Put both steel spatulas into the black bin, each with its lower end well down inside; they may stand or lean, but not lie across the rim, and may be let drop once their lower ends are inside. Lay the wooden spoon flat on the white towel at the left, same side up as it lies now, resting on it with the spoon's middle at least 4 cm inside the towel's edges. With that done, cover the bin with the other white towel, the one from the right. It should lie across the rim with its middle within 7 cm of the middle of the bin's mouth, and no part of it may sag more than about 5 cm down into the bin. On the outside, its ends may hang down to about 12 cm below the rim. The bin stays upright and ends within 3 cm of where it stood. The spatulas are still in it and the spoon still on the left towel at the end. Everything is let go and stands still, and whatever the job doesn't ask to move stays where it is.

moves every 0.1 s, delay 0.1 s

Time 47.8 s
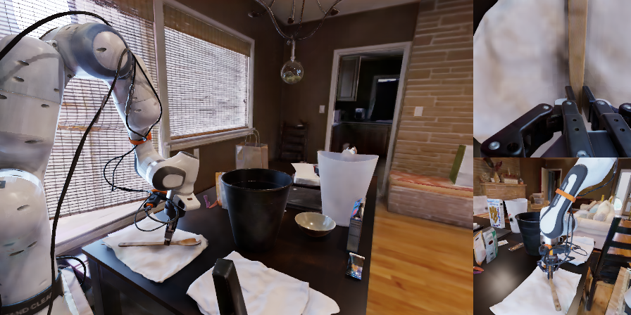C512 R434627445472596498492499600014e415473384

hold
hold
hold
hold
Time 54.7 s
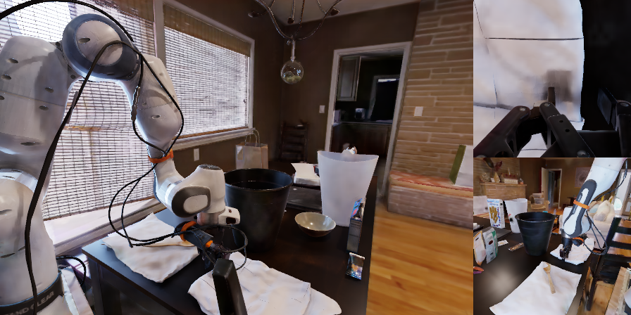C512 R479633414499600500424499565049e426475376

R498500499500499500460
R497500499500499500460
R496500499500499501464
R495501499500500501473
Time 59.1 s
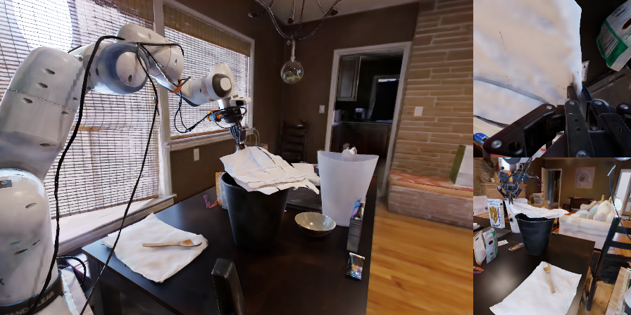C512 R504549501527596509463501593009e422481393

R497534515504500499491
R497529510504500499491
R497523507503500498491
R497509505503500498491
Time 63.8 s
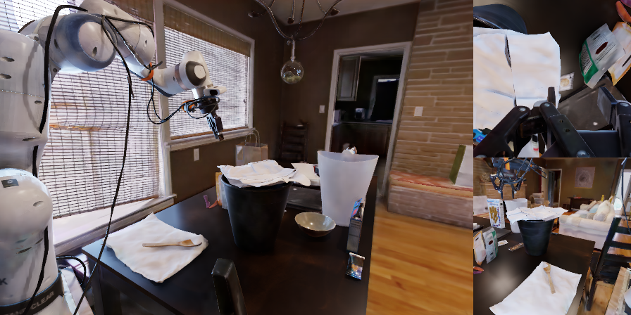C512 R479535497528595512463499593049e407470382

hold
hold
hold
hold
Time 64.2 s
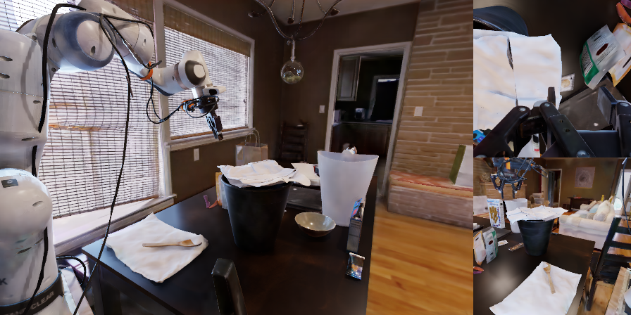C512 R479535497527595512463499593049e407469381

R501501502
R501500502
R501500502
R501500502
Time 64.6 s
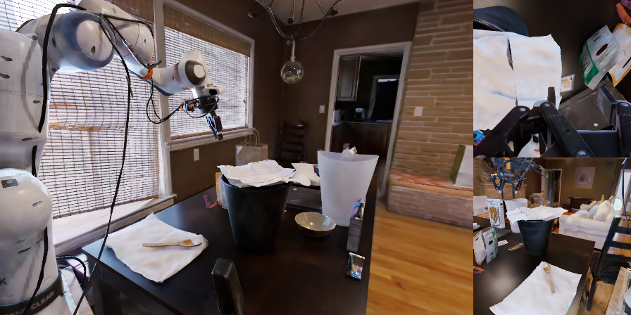C512 R479535497527595512463499593049e407469381

R501500501
R501500501
R501500501
R501500501
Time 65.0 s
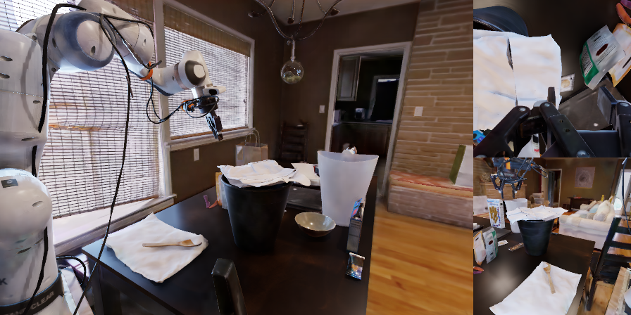C512 R479535497527595512463499593049e407469381

R501500502
R501500502
R501500501
R501500502
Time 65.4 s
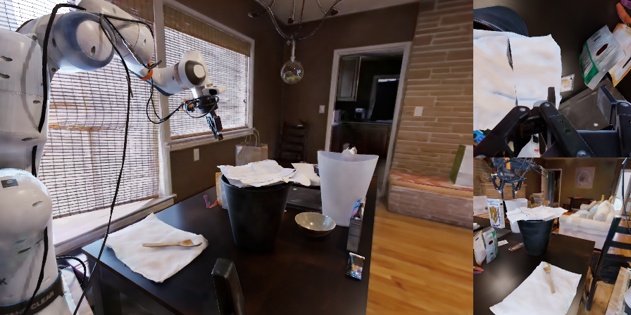C512 R479535497527595512463499593049e407469381

R501500502
R501500502
done
